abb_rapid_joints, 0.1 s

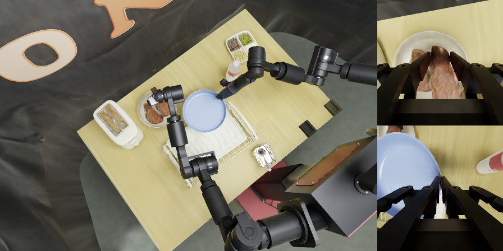R joints -23 97 78 -63 21 101 44, 521 71 182, 23 17 -96, 9 -98 -16, 4. L joints 19 87 -90 -37 -12 83 -16, 734 304 65, 31 -5 -95, -16 -99 0, 44. Camera 270 433 1475, 17 -12 -98, -62 -79 -1
T_ROB_R: MoveAbsJ [-22.7,97.5,78.3,-62.7,20.8,101.3,44.1], vmax, fine, tool0;
T_ROB_R: g_MoveTo 4.3;
T_ROB_L: MoveAbsJ [19.0,87.2,-89.7,-36.5,-12.4,83.4,-15.6], vmax, fine, tool0;
T_ROB_L: g_MoveTo 44.1;

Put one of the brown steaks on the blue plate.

T_ROB_R: MoveAbsJ [-22.7,97.5,78.4,-62.3,20.8,101.2,44.2], vmax, fine, tool0;
T_ROB_R: g_MoveTo 0.0;
T_ROB_L: MoveAbsJ [15.8,87.1,-88.8,-39.4,-10.4,89.6,-23.3], vmax, fine, tool0;
T_ROB_L: g_MoveTo 0.0;
